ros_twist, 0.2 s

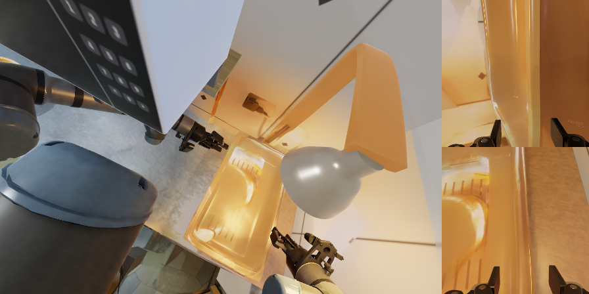R 353 -803 201, 60 9 -80, -1 -99 -12, 54. L 572 -474 183, 17 -93 -32, 12 34 -93, 55. Camera 176 -459 772, 56 -1 -83, 39 -88 27

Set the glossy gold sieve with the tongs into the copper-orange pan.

right_twist: {linear: {x: -0.017, y: -0.007, z: 0.031}, angular: {x: 0.00, y: 0.00, z: 0.00}}
right_gripper: {position: 0.054}
left_twist: {linear: {x: -0.002, y: 0.008, z: 0.014}, angular: {x: 0.00, y: 0.00, z: 0.00}}
left_gripper: {position: 0.054}
